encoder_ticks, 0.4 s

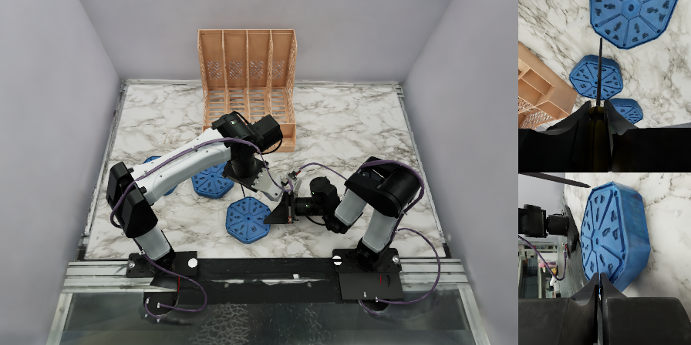R joints 43 102 9 70 -37 55, 127 -12 43, 13 94 -31, 30 -34 -89, 0. L joints -56 93 91 -81 2 66, 193 79 195, 4 -11 -99, -85 52 -10, 17. Camera -217 57 967, 48 -4 -88, -3 -100 3
2539,3205,2152,2844,1629,2675,0,1409,3105,3085,1123,2070,2796,17

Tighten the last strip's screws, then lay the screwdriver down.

2545,3217,2151,2840,1642,2675,0,1493,3044,3015,1124,2081,2082,0
